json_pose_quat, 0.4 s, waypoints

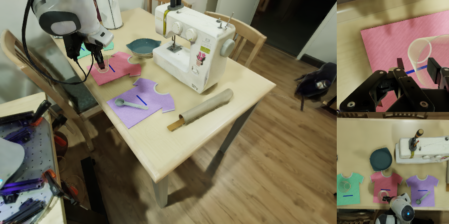R 415 324 75, 2 30 -95, 9 95 30, 40. Camera 351 -428 552, 32 53 -78, 86 -50 1
{"arm": {"position": [0.415, 0.324, 0.075], "rotation": [0.003, 0.048, 0.987, 0.153], "gripper": 0.040}}

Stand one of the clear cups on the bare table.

{"arm": {"position": [0.415, 0.328, 0.067], "rotation": [0.006, 0.046, 0.987, 0.151]}}
